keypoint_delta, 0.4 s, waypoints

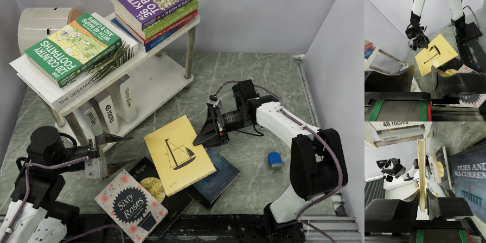R 76 777 397, -93 33 -17, 34 94 -4, 13. L -108 691 329, 98 5 20, 14 53 -83, 46. Camera 957, 3 86 52, 100 -4 0

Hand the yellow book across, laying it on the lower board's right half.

R512460464494457534476432526 L496509522497501482513471442
